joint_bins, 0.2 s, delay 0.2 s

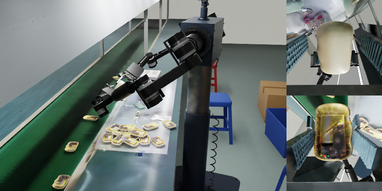R joints -30 55 -74 150 30 54, 560 26 191, 22 88 -41, -88 -1 -48, 59. L joints 37 68 -37 4 -65 155, 576 47 161, 11 -98 -15, 87 2 50, 78. Torso joints 297. Base. Camera -330 1820 851, 36 -87 -34, -93 -38 0

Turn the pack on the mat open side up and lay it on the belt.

133 132 135 112 133 133 163 127 114 118 128 124 128 254 128 128 128 128
